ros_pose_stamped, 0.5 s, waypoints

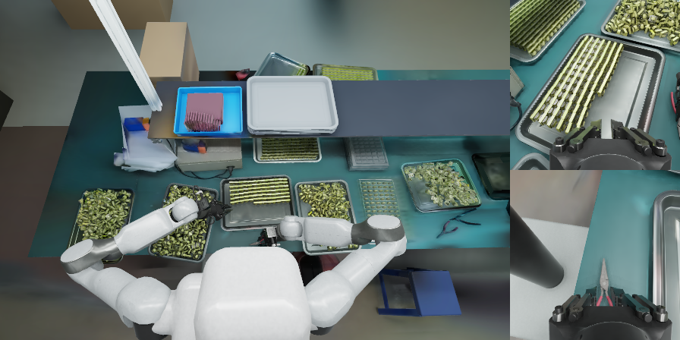R 245 -82 11, -8 41 -91, 98 19 0, 23. L 385 54 152, 25 -57 -78, -91 -41 0, 15. Camera 67 -36 1339, 40 -2 -92, -2 -100 2
right_pose: {position: {x: 0.2450, y: -0.0818, z: 0.0111}, orientation: {x: -0.620, y: -0.754, z: -0.136, w: 0.168}}
right_gripper: {position: 0.0231}
left_pose: {position: {x: 0.3854, y: 0.0537, z: 0.1524}, orientation: {x: 0.793, y: -0.512, z: 0.276, w: 0.179}}
left_gripper: {position: 0.0155}

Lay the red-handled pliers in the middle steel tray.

right_pose: {position: {x: 0.2460, y: -0.0821, z: 0.0101}, orientation: {x: -0.620, y: -0.754, z: -0.136, w: 0.167}}
right_gripper: {position: 0.0223}
left_pose: {position: {x: 0.4477, y: -0.0403, z: 0.0645}, orientation: {x: 0.711, y: -0.670, z: 0.158, w: 0.147}}
left_gripper: {position: 0.0152}
